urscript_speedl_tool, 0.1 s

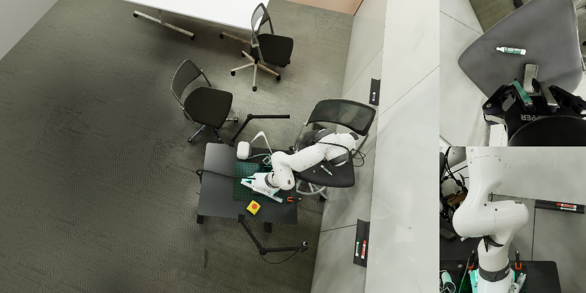R 925 1770 720, 2 100 -1, -76 3 65, 46. Camera 1768, 0 91 41, 100 0 0

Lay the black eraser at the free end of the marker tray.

speedl(in_tool([-0.071, 0.063, 0.022, -0.07, 0.04, 0.09]), a=5)
rq_move(5)
